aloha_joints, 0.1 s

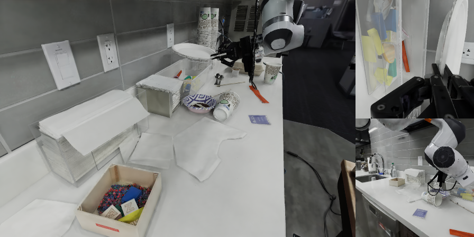R joints -3 28 -32 -106 118 133 -37, 717 -326 193, 94 10 -34, 33 5 94, 10. Camera 390 501 398, 45 -71 -54, -84 -54 1
[-0.061, 0.494, -0.556, -1.852, 2.065, 2.315, -0.643, 0.11]

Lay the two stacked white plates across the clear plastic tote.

[-0.067, 0.524, -0.545, -1.835, 2.101, 2.302, -0.651, 0.00]
